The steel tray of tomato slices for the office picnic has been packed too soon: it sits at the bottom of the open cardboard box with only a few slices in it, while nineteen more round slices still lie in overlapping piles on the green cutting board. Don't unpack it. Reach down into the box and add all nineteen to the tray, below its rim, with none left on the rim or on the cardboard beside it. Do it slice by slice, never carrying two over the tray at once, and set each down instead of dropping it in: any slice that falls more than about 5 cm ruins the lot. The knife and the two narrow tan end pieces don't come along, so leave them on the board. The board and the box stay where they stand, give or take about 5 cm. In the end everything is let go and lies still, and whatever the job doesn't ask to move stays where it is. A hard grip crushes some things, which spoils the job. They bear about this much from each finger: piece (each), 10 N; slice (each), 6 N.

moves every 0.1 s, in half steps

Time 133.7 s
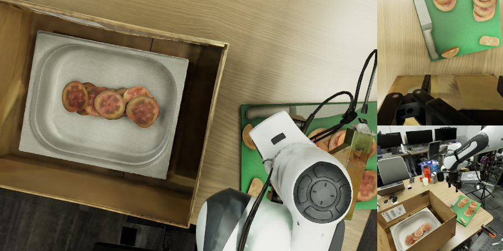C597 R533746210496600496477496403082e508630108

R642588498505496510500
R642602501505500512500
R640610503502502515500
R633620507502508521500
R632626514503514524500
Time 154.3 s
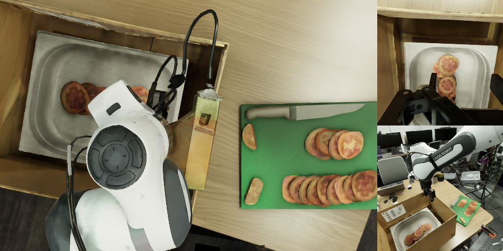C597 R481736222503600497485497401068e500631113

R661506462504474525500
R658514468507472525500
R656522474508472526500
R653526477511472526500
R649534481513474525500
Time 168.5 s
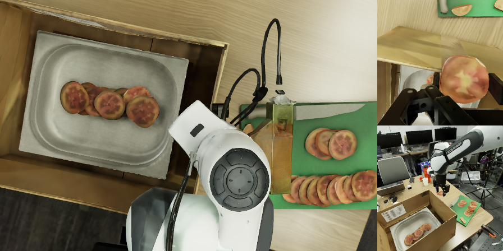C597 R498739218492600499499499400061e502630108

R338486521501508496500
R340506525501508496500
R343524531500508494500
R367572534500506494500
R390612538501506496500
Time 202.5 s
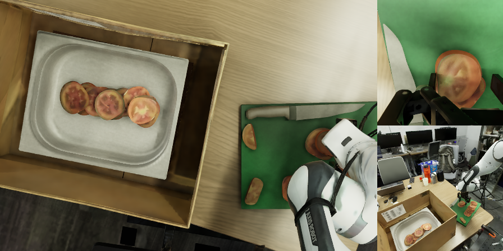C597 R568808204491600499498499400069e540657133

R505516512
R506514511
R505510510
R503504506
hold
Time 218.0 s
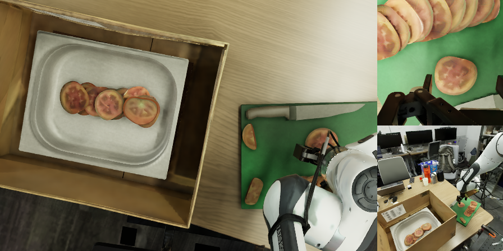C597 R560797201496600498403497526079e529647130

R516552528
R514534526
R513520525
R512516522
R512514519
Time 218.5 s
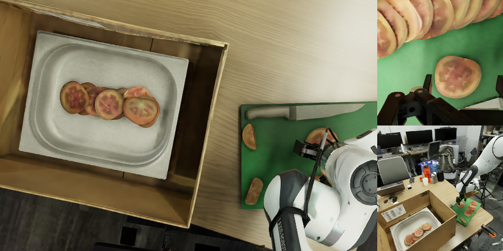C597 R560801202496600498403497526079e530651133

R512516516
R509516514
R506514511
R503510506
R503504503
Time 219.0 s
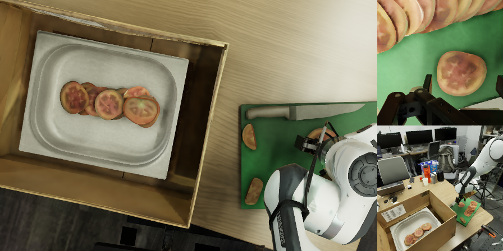C597 R561804204498600497404499526079e530653135

hold
R501496499
R499494499
R497496497
R497496497
R497496497
R497496497
R497496497
R497496497
R497496497
R497496497
R497496497
R497496497
R497496497
R497496497
R497498497
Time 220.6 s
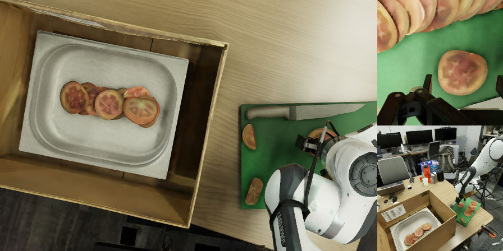C597 R562804204498600497404499526079e530653135

hold
hold
hold
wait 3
R500506500503502500500
R500512500
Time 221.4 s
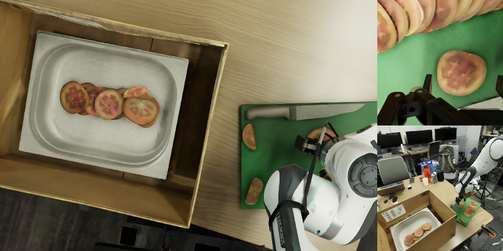C597 R561804204498600497404499526079e530652135

R499518499504502498500
R498522496
R500524497504504498500
R501528499
R503530500
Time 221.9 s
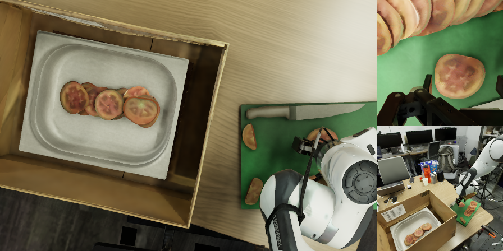C597 R560805204499600500404499527079e530653135

R504534501
R506536503
R507536504
R510536504
R512530505
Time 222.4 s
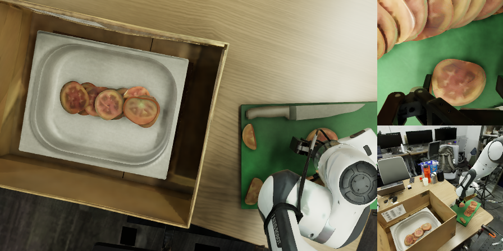C597 R559808203499600500404499527079e531654136

R512526505
R513520506
R512518508
R513518509
R513518509
R512516508
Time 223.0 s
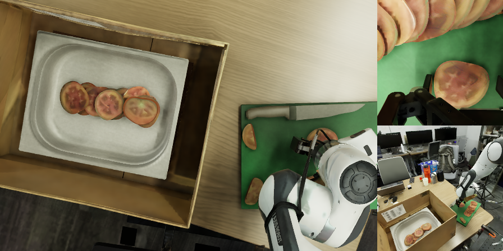C597 R560809203499600500404499528079e532655137

R507514507
R503508506
R500504506
R499498501
R500496500
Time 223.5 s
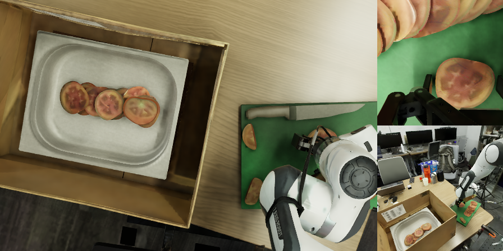C597 R561812204499600500404499528079e532657139

R500496497
R501496496
R498496496
R498496496
R498496496
R498496496
R498496496
R498496496
R498496496
R498496496
R498496496
R498496496
R498496496
R498496496500500500493
R498496496500500500493
R499496499500500500495
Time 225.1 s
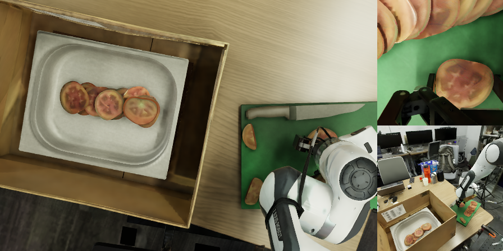C597 R561811204499600500404499528072e532657138

hold
R501482501
R501468501
R501456501
R499450499
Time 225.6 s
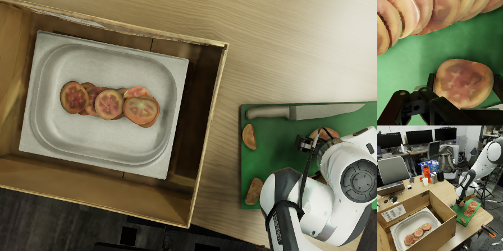C597 R562807204500600501404500528072e531654137

R497462494
R494476495
R493490493
R491498495
R493502496
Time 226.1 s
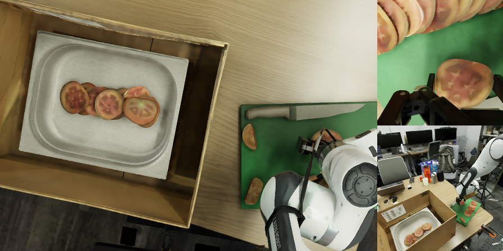C597 R562803204501600501404500528072e529652135

R494500497
R494500500
R496498502
R497498506
R499498504
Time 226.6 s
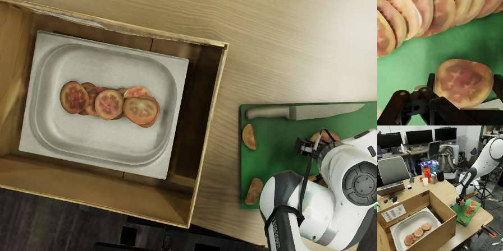C597 R561803203500600500404500528072e529651135

R500498506
R502500504
R503502503
R503502503
hold
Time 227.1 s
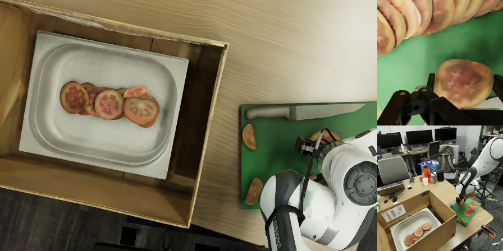C597 R561803204499600500404499528072e529651134

hold
hold
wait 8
R499482501
R496458502
R485418502500502500500
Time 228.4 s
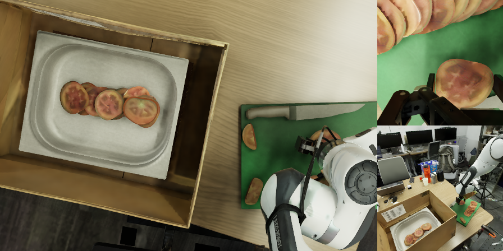C597 R561803204499600500404499528072e529651134

R473380503500504500500
R452344502500508500500
R432322501499512499500
R409316496500516497500
R392320494500520497500
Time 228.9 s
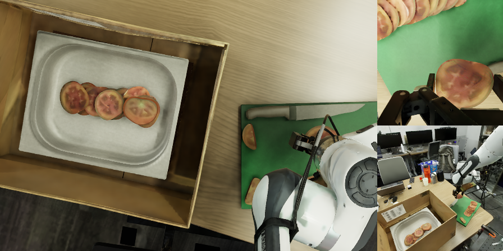C597 R553777210498600500405498532072e520640123

R379334493500524497500
R375346492500526497500
R371360494500530497500
R367370498500532497500
R361382501499536499500
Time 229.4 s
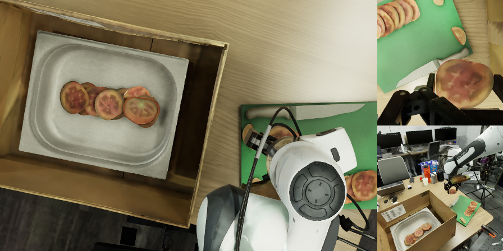C597 R531752213497600500409498542072e507631110

R357390506499538499500
R351402513500540500500
R348412519500542500500
R343432522499544499500
R340446525499544499500
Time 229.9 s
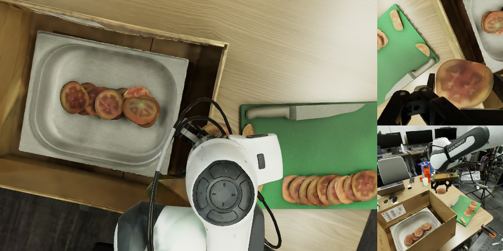C597 R498733217496600500421497562072e499628103

R340486528499544499500
R342520532499544499500
R354568533497542500500
R365602539499540499500
R383630546500538497500
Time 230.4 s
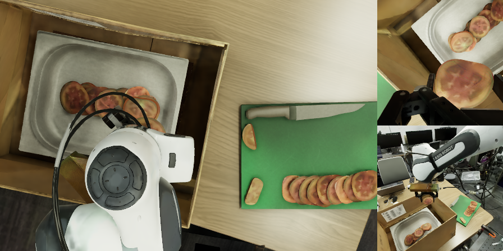C597 R468738219494600498437498578072e496631111

R392646548503536497500
R402658546503532497500
R407662546503530497500
R417668541504526498500
R426672541504524498500
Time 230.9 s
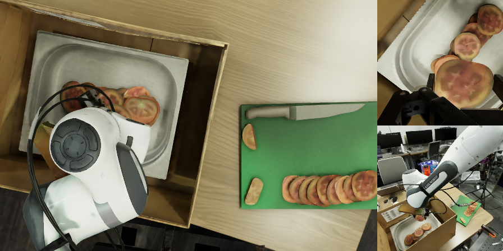C597 R449766223493600497451499587072e495641130

R441672538506522497500
R452668535506518497500
R465648533507516495500
R475630531507512495500
R484600529507510495500
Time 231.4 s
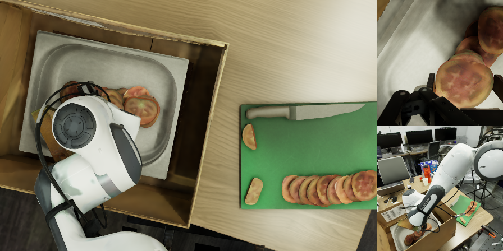C597 R441792224492600496458500591072e491654145

R490574526508506494500
R496550523508504494500
R498532520508504494500
R500518518510504495500
R502510515510504495500
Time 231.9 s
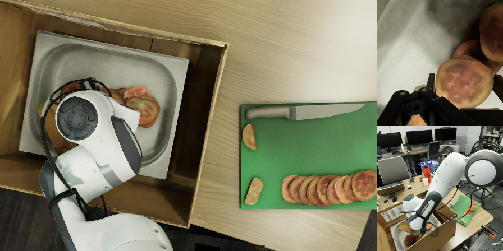C597 R440802226492600496459500591072e488661150

R504508514508504494500
R503508511508504494500
R502508510508502494500
R502508510508502494500
R502508507507502495500
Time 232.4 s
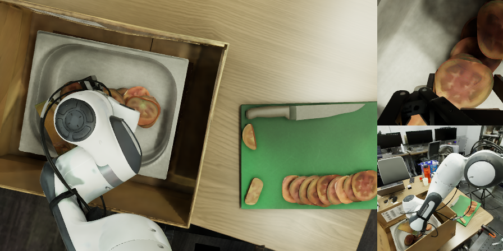C597 R440802227494600498459499591072e488661150

R500506503
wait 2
R504498498
R503498497
R503498497
R501498496
R501498496
R501498496
R501498496
R500498497
R501496499
R501496499
R501496499
R501496499
R501496499
R501496499
R501496499
R501496499499500501505
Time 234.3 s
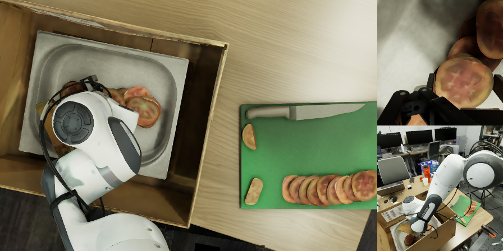C597 R440803228495600500460498592073e487661150

R499496499499500501505
R499496499
R497498497
R497498497
R497500497
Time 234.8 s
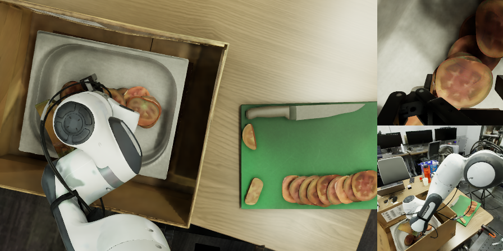C597 R440802228495600500460498592077e487661150

hold
hold
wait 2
R501480499
R503458497
R511420494
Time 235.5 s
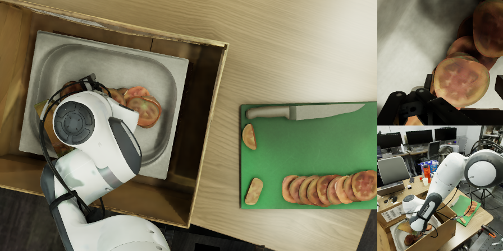C597 R440800228494600500460497592077e488659149

R521390489
R539358481
R553338475
R571332467
R582332460
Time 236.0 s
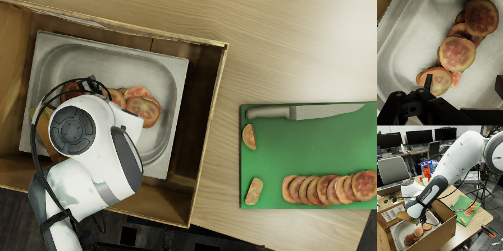C597 R446775227493600500460497592077e492646137

R594342456
R602350452
R612362450
R619370449
R632388447
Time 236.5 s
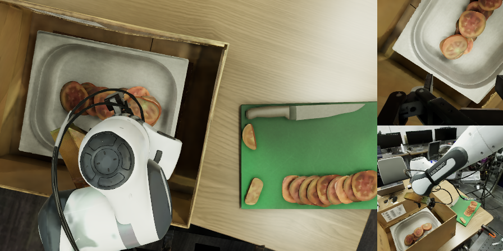C597 R466748221494600499460498592077e496633116

R642404445
R654436443
R661462441
R665488439
R664502441
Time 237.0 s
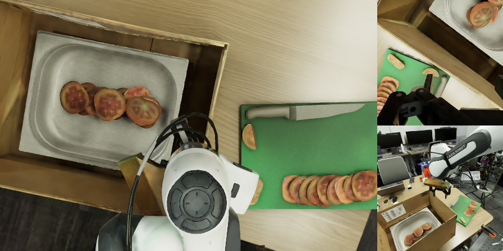C597 R496739211494600499460499592077e498628101

R661512444
R660516448
R659524452
R659530458
R658540462507500498500
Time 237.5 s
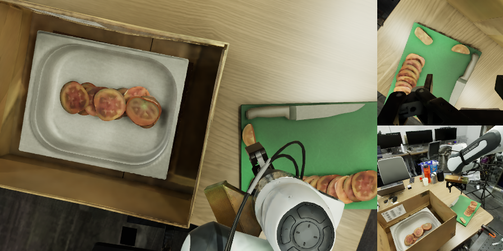C597 R526744199493600497460500592077e502627096

R658546465507500498500
R658558468
R659570471503502500500
R657584475500508503500
R656596479499514507500
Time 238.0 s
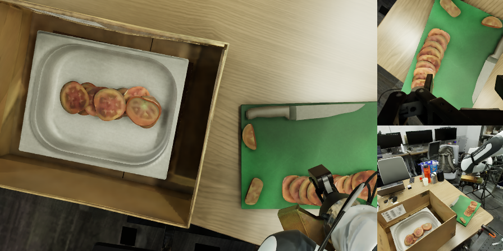C597 R551753188492600499462498592077e507628098

R651610485496522513500
R648618494495528517500
R640634500491532519500
R635646503491532519500
R614652508489528515500
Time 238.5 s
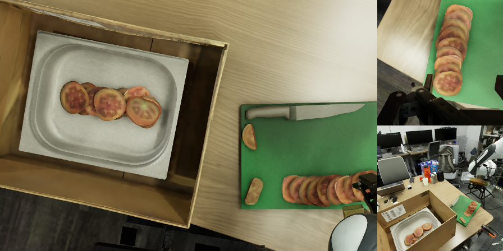C597 R574772180480598498478498598077e522635112

R597652512491522513500e599606614
R573638518493514507500e580598599
R559624521494510503500
R545598525496504499500
R537578525
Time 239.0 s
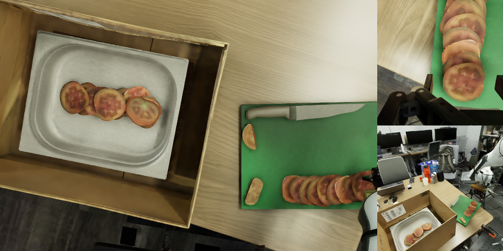C597 R583796178471596496489501599077e536649126

R531552522
R529532521
R526518518500500494500
R526514518501500493500
R523512516500500494500
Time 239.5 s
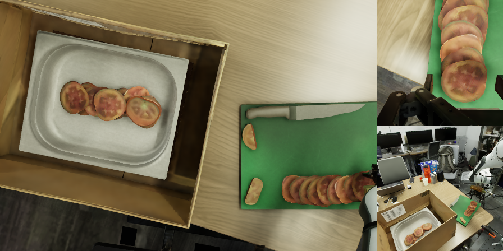C597 R584799179471596496489501599077e538652129

R522514514
R519514512
R515514508
R509510505
R503504503
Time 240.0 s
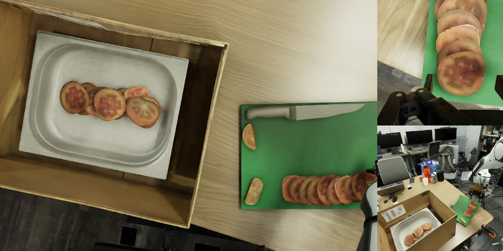C597 R587801181473596495488502599077e539654130

hold
R499496499
R499494499
R497496497
R497496497
R497496497
R497496497
R497496497
R497496497
R497496497
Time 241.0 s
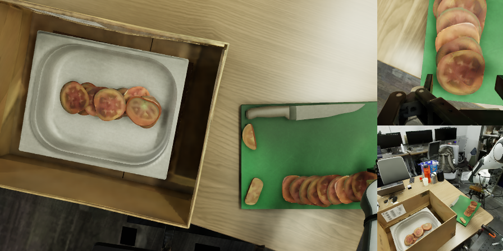C597 R587801181474596495489502599077e539655131

R497496497
R497496497
R497496497
R497496497
R497496497
R497496497
R497498497
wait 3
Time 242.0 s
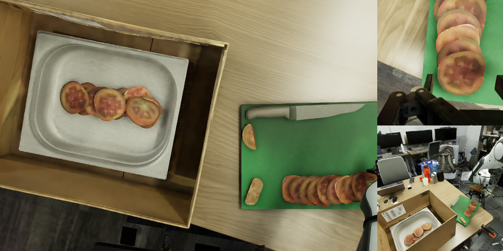C597 R587801181474596495489502599077e539654130

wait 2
R500506500501502501500
R499512499503502503500
R497518500503504506500
R497522500503504506500
R499526504505502507500
R500530506503500506500
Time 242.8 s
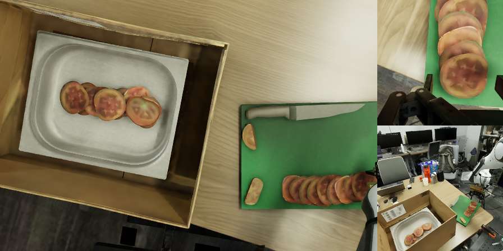C597 R586802180472596496492501600077e539654130

R500534506
R503538508
R505538510
R508540512
R511540515
